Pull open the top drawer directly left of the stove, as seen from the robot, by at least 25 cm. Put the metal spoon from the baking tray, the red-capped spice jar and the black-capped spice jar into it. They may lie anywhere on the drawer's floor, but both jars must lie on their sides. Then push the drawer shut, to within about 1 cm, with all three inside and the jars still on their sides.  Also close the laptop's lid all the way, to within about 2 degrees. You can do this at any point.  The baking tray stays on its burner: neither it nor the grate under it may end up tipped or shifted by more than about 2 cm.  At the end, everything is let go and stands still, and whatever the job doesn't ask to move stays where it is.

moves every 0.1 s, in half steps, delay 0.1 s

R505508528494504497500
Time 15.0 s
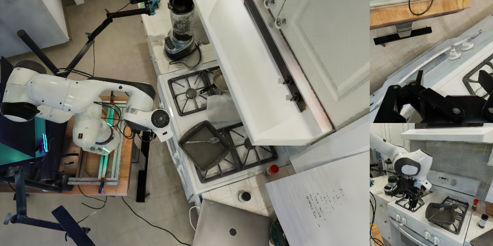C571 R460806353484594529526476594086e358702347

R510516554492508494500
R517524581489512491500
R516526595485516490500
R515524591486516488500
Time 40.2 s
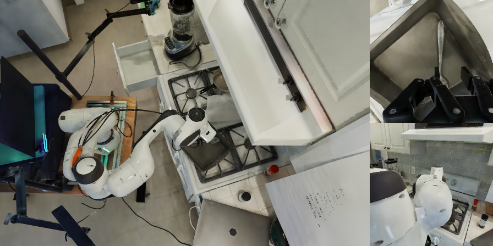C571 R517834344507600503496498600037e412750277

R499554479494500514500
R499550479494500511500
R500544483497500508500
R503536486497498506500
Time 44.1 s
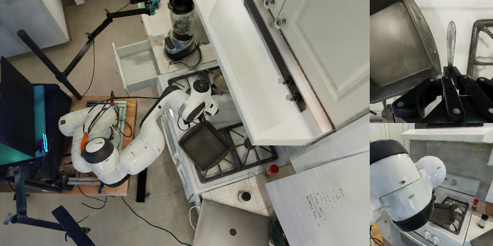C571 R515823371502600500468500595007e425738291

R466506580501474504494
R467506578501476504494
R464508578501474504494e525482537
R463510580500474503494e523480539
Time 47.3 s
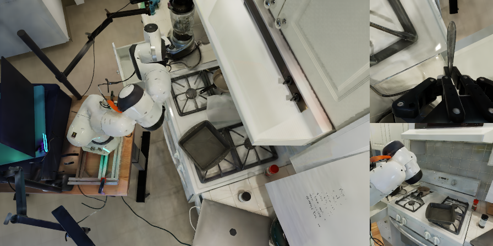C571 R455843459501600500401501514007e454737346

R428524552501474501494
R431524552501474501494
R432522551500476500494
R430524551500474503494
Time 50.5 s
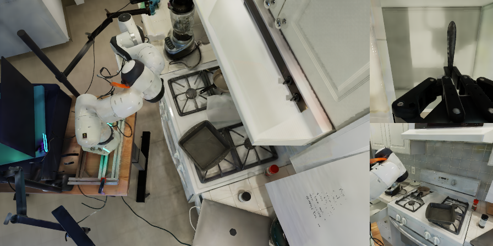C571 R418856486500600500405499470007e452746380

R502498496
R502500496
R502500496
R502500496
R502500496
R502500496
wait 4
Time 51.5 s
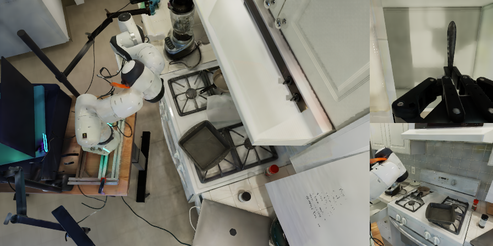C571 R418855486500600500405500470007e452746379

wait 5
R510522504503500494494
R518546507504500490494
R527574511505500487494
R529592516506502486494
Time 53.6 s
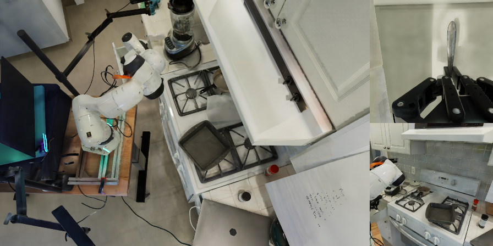C571 R433889488521598505408522468007e450758391

R491552520504504504494
R490548518504504504494
R491548517e491530525
R490548515e489528527
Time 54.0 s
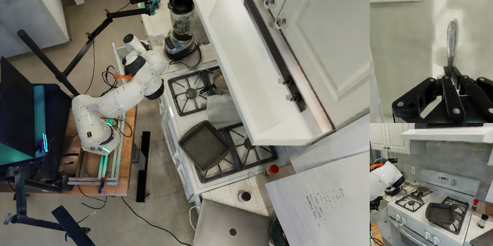C571 R434893488521598505407521469007e451761393

R490548515
R487540515
R486534514
R486530514
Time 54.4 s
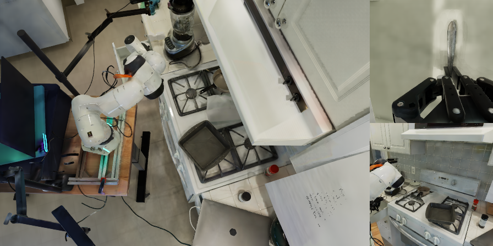C571 R434895489520598505407521469007e450762394

R487528512
R486528511
R486530511
R487526510
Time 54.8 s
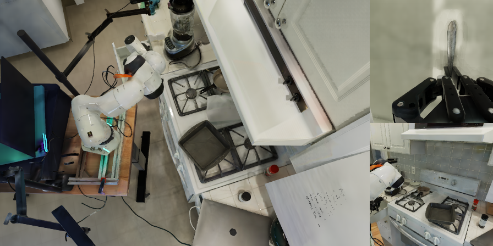C571 R434896489520598506407521469007e450763394

R491518508
R496510507
hold
hold
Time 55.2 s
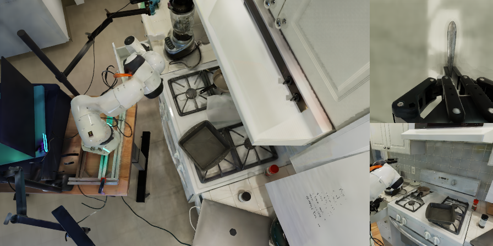C571 R433899491519598506407520470007e449765396

R500504497
R500504497
R500500500500500500522
R500496503500500500522
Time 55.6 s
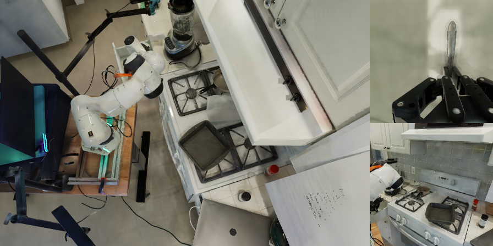C571 R433899491519598506407520471007e449765396

R500494503500500500521
R496494498499500501511
R492496497
R492496494
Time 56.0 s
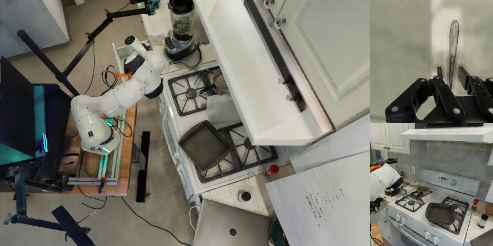C571 R434898492520598507407521471029e449765396

R490496496
R492496494
R492496494
R493496496
R493496496
R494496494
R496496496
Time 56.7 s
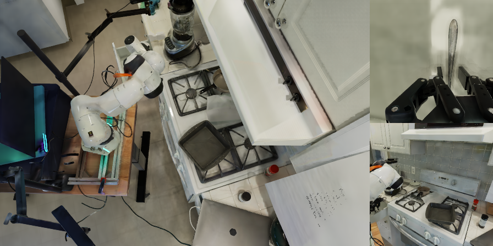C571 R433898492520598507407521471029e449765396

R497496494
R500496497
R503496497
R504496499
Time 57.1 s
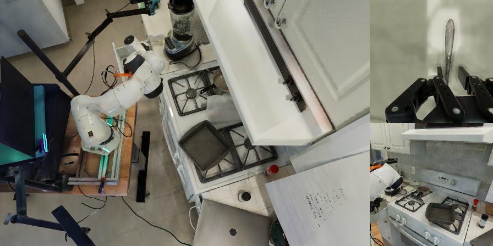C571 R432898491519598506406520471029e449764396

R506496497
R506496497
R499468496
R494440494
R489402486500504500500
R486374477499506499500
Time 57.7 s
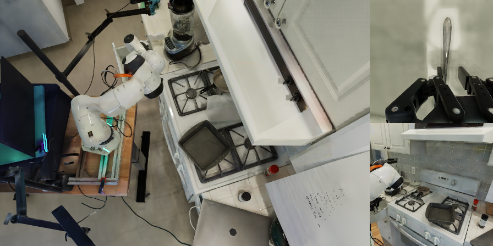C571 R430895492517598507406519472029e449762395

R488360464499512499500
R488354456499518499500e476370451
R498358446499522499500e470366443
R507362438499526496500
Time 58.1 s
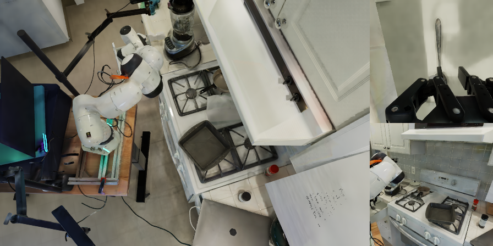C571 R426876491513599506404514477029e449750389

R530370427499530496500
R549378418499532496500
R566404415500532497495
R574426418500528497495
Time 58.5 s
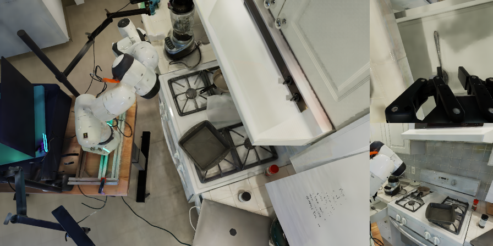C571 R429856483512599504401512490028e446736378

R570446428499524499500
R568456435500522500500e475444436
R571460441500520500500e472450441
R571462446501516499500
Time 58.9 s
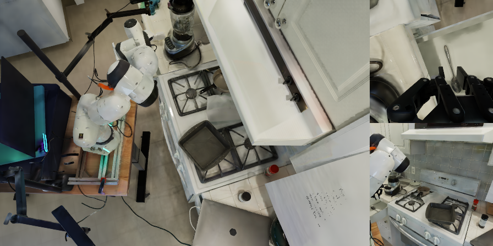C571 R439849472511599501401510503024e445728366

R573460449504514499494
R575460451504514499494
R573462452506514500500
R573462452506514500500
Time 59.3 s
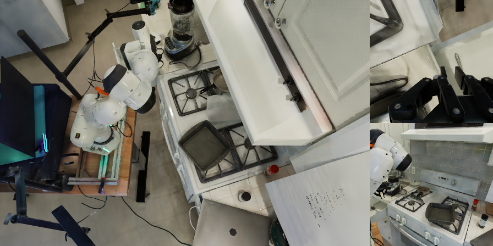C571 R450844463509600499401509512018e444724358

R576462452506516500500
R572462454506514500500
R573462452504514499495e466466458
R573462449503516500495e463466461
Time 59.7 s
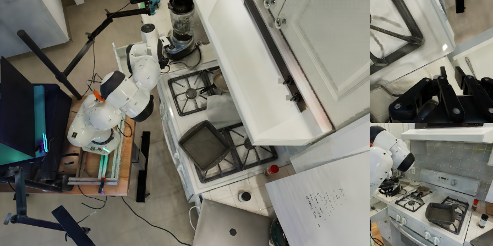C571 R460840455507600499402507520017e442722349

R572462451504516499500
R573462446503516497500
R575462445503516497500
R571466444501514499500
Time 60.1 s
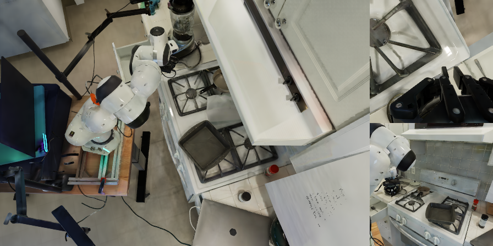C571 R470836447504600499404504529013e440719342

R571466438501516499494
R571466435500516500494
R568466435500516500495
R568466432500516500500
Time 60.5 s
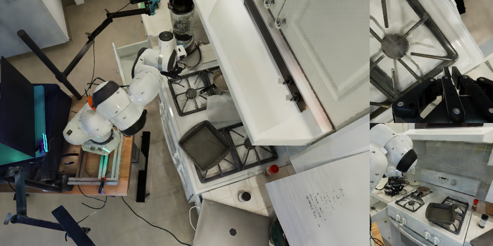C571 R479833438502600500407502537007e437718336

R569466431499516499500e467480474
R568466432499516499500e468480478
R568466429499516499494
R570464425497518500494
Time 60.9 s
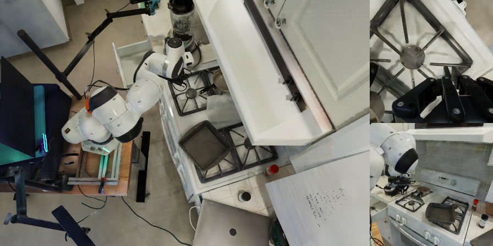C571 R487830427500600501411500545006e434717330

R565464427497516500500
R565466424499516496500
R564466422502516493500
R561470422500514492500
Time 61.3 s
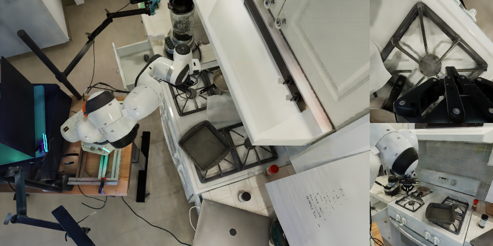C571 R495827416499600501415499553000e431716324

R557472418502514490500e455478479
R554476415502512490500e454478481
R550478419503512489500
R551480418503512486500
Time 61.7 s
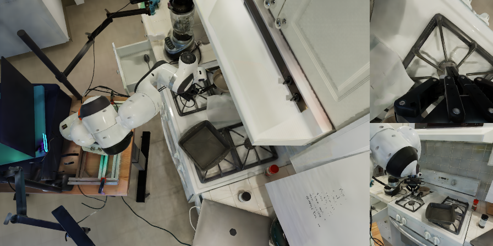C571 R502824404501600502419499559000e426716319

R551480418505514485500
R550482419505512485500
R550484416505512485500
R550484413503512483500
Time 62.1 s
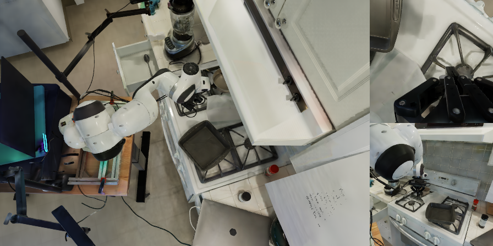C571 R507823391504600504424500564000e421715314

R549486418503510483500e459486486
R547486413503510483500
R546486409503510483500
R543486412500510483500
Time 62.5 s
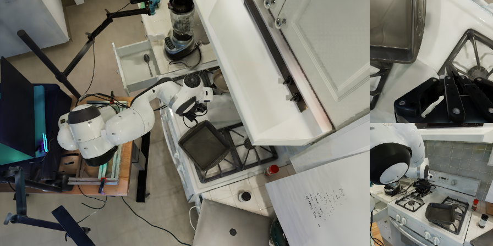C571 R512822379508599507428501569000e415714309

R543488409500512483500
R540488409502512482500
R539488413503510483500
R537488409503510483500
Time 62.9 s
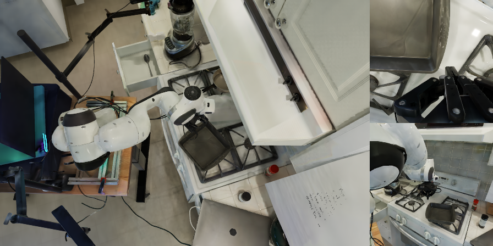C571 R515822365512599507433503574000e410714306

R537488409503510483500
R536490413505510485500
R537490412505510485500
R537492409506510483500e474506481
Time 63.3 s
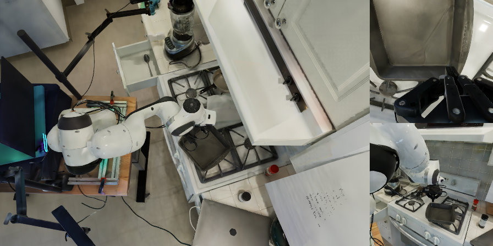C571 R518821352516598507438505579000e405715303

R539494410506508483500e478506483
R540494406505510485500
R539494405505510485500
R542492408505510485500
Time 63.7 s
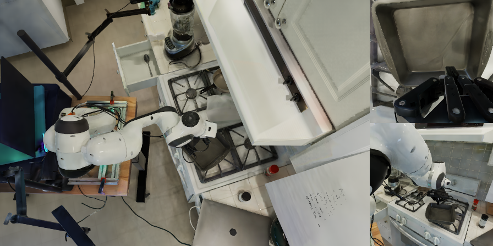C571 R521821339521597508443505582000e401715300

R543490403505510485500
R545488399505510485500
R545488402505510485500
R545490399503510483500
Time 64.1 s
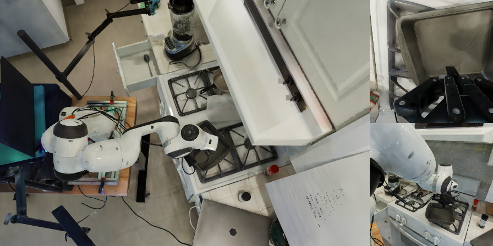C571 R523822326524597509449505586000e399717297

R543490398503510483500
R543492401503510483500
R543490398503510483500e498520477
R543490395503512483500e499520479
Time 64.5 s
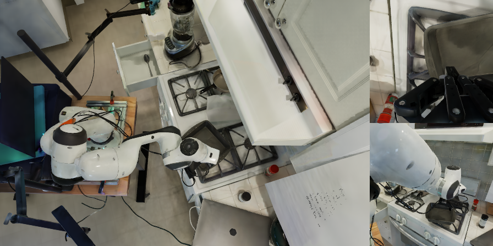C571 R526821312529595509454505589000e397720294

R542490399503512486500
R542490399503512486500
R542492399505512485500
R542492402505510485500
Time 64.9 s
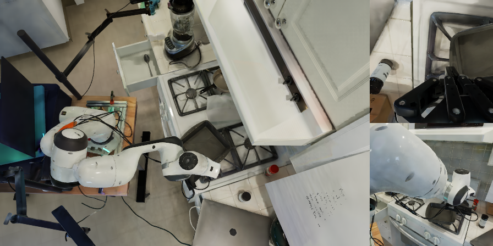C571 R530821298533594508460506592000e396722291

R543496401506510486500
R545498399506512486500
R546500403506512486500e518532475
R550504402505512485500e525534477
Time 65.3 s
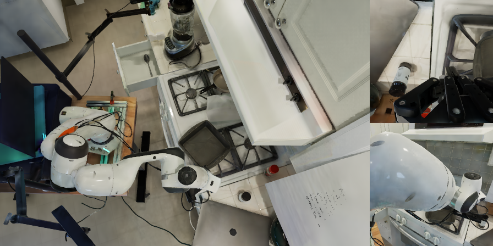C571 R532821284538592508466505594000e395726287

R552506401503510486500
R552506404503510486500
R553510402503512486500
R555512401503512486500
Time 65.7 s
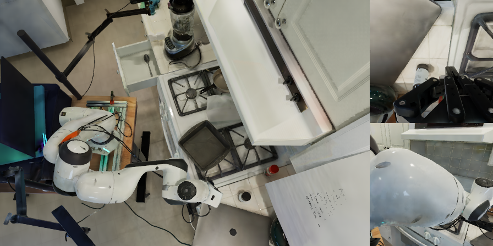C571 R536822272542590508472504596000e397730284

R553516402503512486500
R556518402503512486500
R557522398503512486500
R556522402502512487500
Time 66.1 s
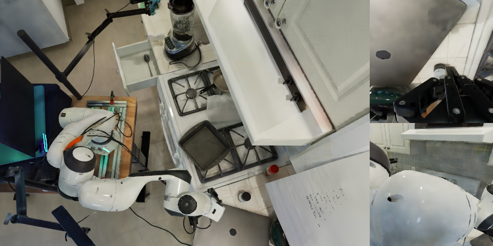C571 R540825259546589507479503598000e399736280

R557526401502512487500e551556481
R559528399502512487500
R559528402502512487500
R557528404502512487500
